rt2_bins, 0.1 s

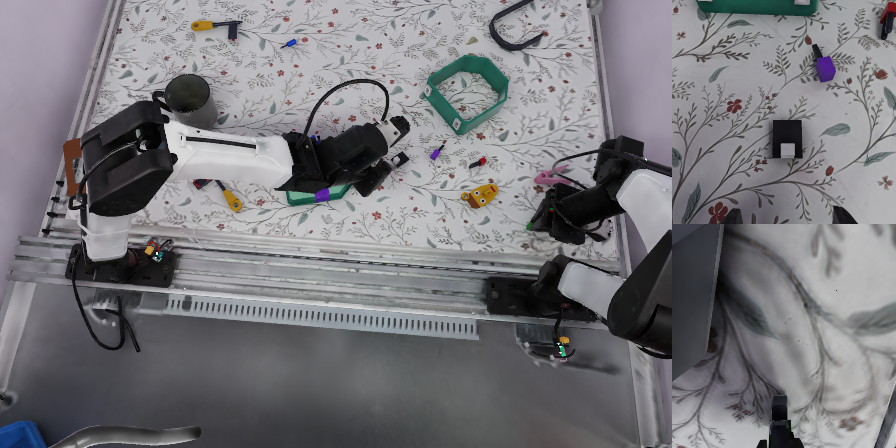R 144 -396 26, 3 26 -97, -99 14 1, 10. L 233 -81 70, 47 -53 -70, -75 -66 0, 43. Camera -154 -21 854, 31 2 -95, 8 -100 1

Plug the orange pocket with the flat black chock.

0 128 128 128 128 128 128 255 129 128 127 128 128 128 138
